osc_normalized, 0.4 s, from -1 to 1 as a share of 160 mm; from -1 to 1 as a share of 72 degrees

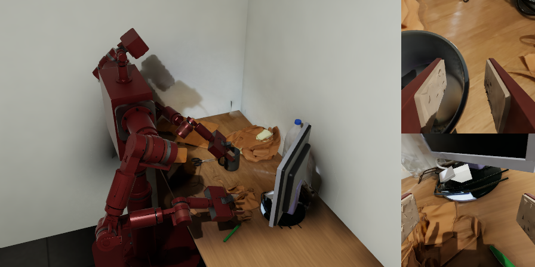R 341 -418 132, 93 0 -38, -13 -94 -31, 74. L 479 -78 101, 62 -37 -69, -51 -86 0, 29. Camera -256 -1452 1305, 31 76 -56, 93 -38 0

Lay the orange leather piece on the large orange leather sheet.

[0.000, 0.000, 0.000, 0.000, 0.000, 0.000, -1.00, -0.314, 0.259, 0.184, 0.063, 0.129, 0.011, 0.24]
